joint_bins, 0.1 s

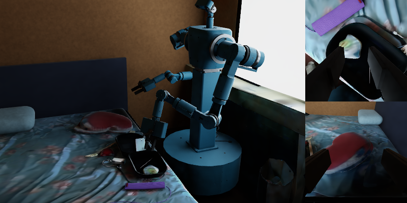R joints 68 -89 75 116 -30 -30 -154, 375 -418 240, 92 1 -38, 1 -100 1, 72. L joints -106 -92 136 -99 14 108 -78, 513 315 156, 32 25 -91, 60 -80 0, 33. Camera 988 1678 951, -32 -88 -34, -94 34 0

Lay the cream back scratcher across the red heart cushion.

128 128 128 128 128 128 128 255 127 130 126 122 126 133 131 122
